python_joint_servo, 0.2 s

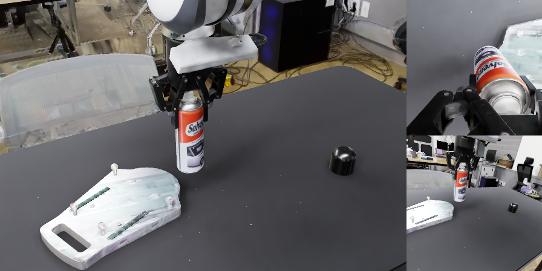R joints 4 13 11 -126 -5 139 18, 539 142 181, 2 -1 -100, 0 100 -1, 53. Camera -139 426 611, 77 -35 -54, -42 -91 0
arm.servo_j([0.064, 0.231, 0.199, -2.199, -0.082, 2.432, 0.311])
arm.gripper.move(0.053)

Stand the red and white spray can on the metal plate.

arm.servo_j([0.143, 0.284, 0.203, -2.116, -0.064, 2.382, 0.594])
arm.gripper.move(0.013)
